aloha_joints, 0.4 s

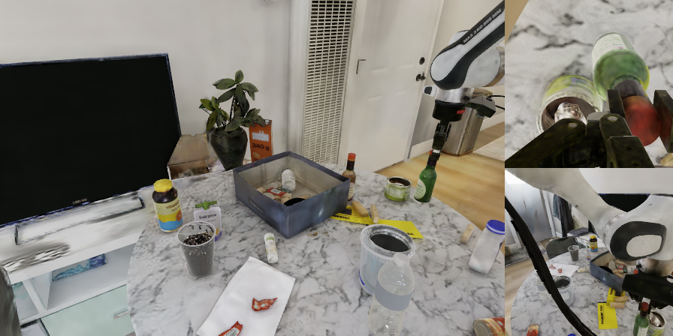R joints -35 19 -3 -117 3 137 -50, 472 -362 208, 0 0 -100, -17 99 0, 25. Camera 267 612 584, 65 -61 -44, -69 -72 -2
[-0.608, 0.323, -0.047, -2.047, 0.055, 2.391, -0.871, 0.28]

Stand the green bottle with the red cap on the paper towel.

[-0.609, 0.281, -0.049, -2.067, 0.042, 2.370, -0.861, 0.00]
